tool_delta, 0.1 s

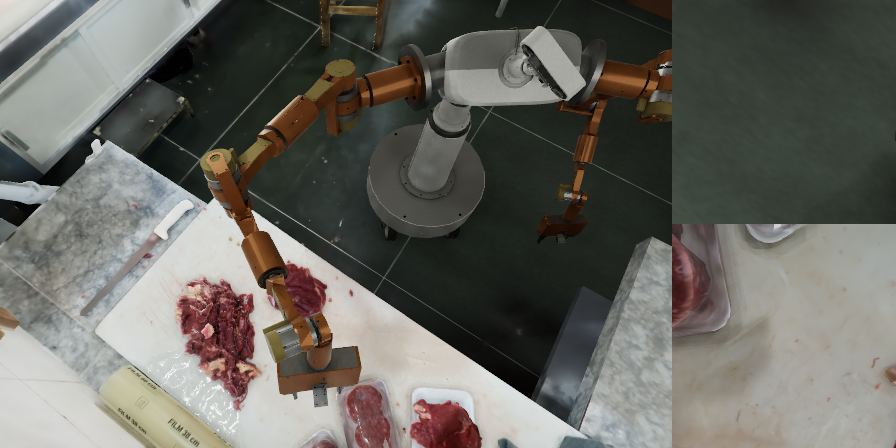R -40 964 12, -5 94 -33, -99 -10 -12, 84. L 898 1661 606, 0 97 -23, -100 -1 -3, 84. Base. Head -47 40. Camera 1141, 0 93 38, 100 0 0

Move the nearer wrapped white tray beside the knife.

R546470513502501502500 L500500500500500500499 B500500500 E501499
